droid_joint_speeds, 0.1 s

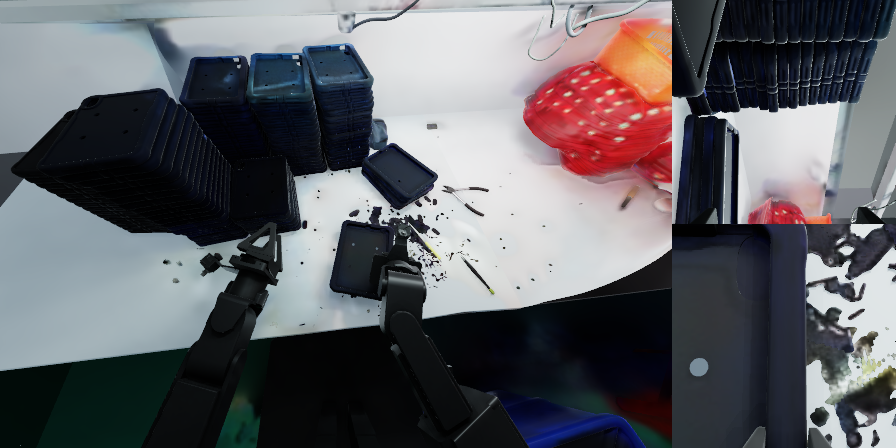R joints 14 -1 29 -110 14 -37 61, 411 -113 50, 61 -13 -78, -19 -98 2, 14. L joints -28 -10 -8 119 94 0 -2, 422 155 173, 97 -24 -1, 0 -2 100, 49. Torso joints 63. Base. Camera 218 26 566, 50 0 -86, 0 -100 0

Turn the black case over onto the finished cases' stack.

[-0.55, -0.06, 0.12, 0.00, 0.36, -0.14, 0.59, 1.00, 0.00, 0.30, -0.44, -0.15, -0.46, -0.05, 0.12, 0.50, 0.000, 0.000, 0.000, 0.00]
